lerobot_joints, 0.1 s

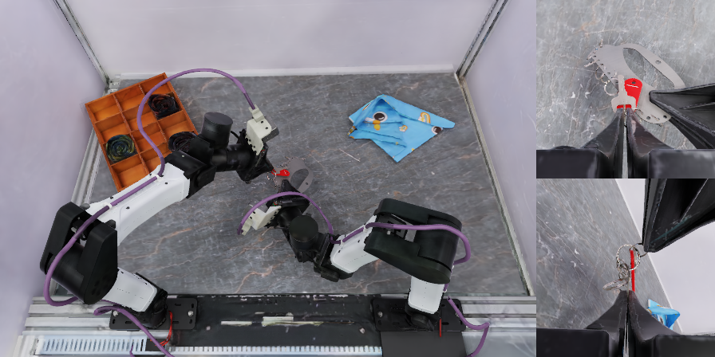R joints 65 105 31 69 41 -56, 281 -1 123, 90 42 -7, 27 -45 85, 2. L joints -31 84 56 -6 28 13, 312 34 162, 38 -77 -50, -87 -48 8, 1. Camera -164 2 955, 49 4 -87, 1 -100 -4
{"right_j1.pos": 65.4, "right_j2.pos": 104.6, "right_j3.pos": 30.5, "right_j4.pos": 68.9, "right_j5.pos": 40.7, "right_j6.pos": -55.7, "right_grip.pos": 2, "left_j1.pos": -31.1, "left_j2.pos": 84.5, "left_j3.pos": 56.2, "left_j4.pos": -6.4, "left_j5.pos": 27.7, "left_j6.pos": 12.8, "left_grip.pos": 2}

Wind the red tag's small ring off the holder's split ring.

{"right_j1.pos": 65.0, "right_j2.pos": 107.6, "right_j3.pos": 31.3, "right_j4.pos": 68.8, "right_j5.pos": 42.9, "right_j6.pos": -56.7, "right_grip.pos": 0, "left_j1.pos": -30.5, "left_j2.pos": 84.4, "left_j3.pos": 61.0, "left_j4.pos": -10.3, "left_j5.pos": 25.7, "left_j6.pos": 15.5, "left_grip.pos": 0}
